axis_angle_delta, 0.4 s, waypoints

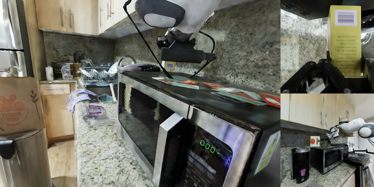R 831 -137 393, 70 63 -35, -67 74 -1, 45. Camera 315 -465 366, 70 66 -28, 70 -71 7

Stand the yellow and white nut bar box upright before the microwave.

position: -0.3 -0.2 0.2; rotation: 0.04 0.97 0.25 0.7; gripper: 0.5
